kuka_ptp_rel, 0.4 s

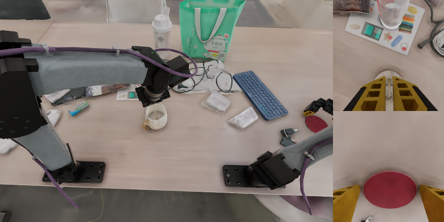R joints -57 123 89 -56 0 -12, 218 -647 12, 0 0 -100, -71 -71 0, 92. L joints -56 106 80 -60 -25 -79, 259 56 99, 39 18 -90, 41 -91 -1, 6. Camera -70 -8 566, 50 1 -86, 2 -100 1

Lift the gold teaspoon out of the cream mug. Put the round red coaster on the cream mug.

R: PTP_REL {A1 -0.01, A2 0.37, A3 0.60, A4 -0.66, A5 0.02, A6 0.15}
R: GRIP(69.9)
L: PTP_REL {A1 5.94, A2 0.92, A3 14.00, A4 -12.42, A5 8.04, A6 5.47}
L: GRIP(0.0)
